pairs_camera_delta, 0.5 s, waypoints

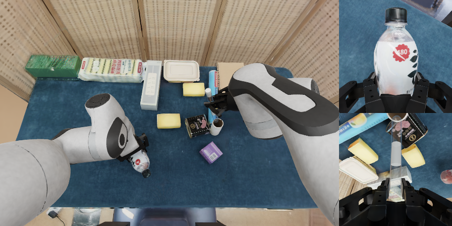R 153 -43 693, -53 0 85, -53 78 -33, 20. L -131 169 748, 19 62 76, -85 49 -19, 55. Camera 850, 2 -39 -92

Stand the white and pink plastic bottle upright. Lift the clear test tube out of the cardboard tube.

R: position x=-51 y=-3 z=-44 rotation rx=-0.6 ry=-7.2 rz=-23.4 grip=-20 | L: position x=-12 y=-22 z=-34 rotation rx=-28.2 ry=+21.0 rz=-20.6 grip=-40
